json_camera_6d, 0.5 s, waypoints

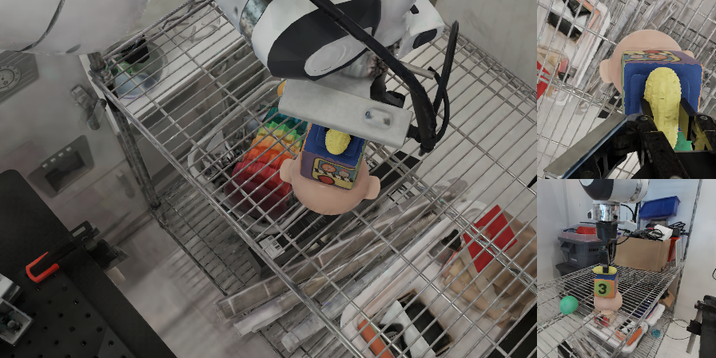R 97 -72 805, 0 43 90, -95 -29 14, 29. Camera 852, 0 -44 -90
{"arm": {"position": [0.097, -0.072, 0.805], "rotation": [-0.322, 0.855, -0.406, -0.947, -0.292, 0.137], "gripper": 0.029}}

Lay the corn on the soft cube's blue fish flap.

{"arm": {"position": [0.097, -0.072, 0.806], "rotation": [-0.327, 0.850, -0.412, -0.945, -0.296, 0.139], "gripper": 0.054}}
